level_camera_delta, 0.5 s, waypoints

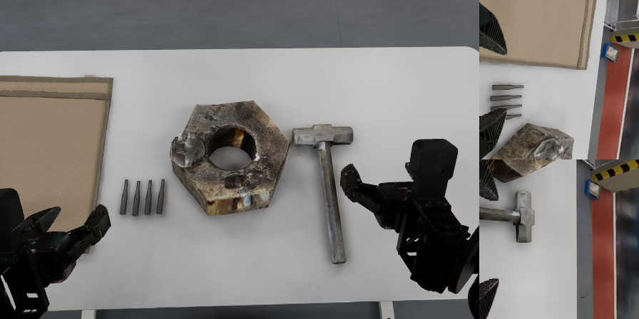R 257 710 324, -2 61 79, 100 0 3, 93. L -253 715 236, 9 66 74, 99 -15 2, 69. Camera 864, 2 91 42, 100 -2 0

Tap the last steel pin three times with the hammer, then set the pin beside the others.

R504495498500500500500 L500499494501500501501
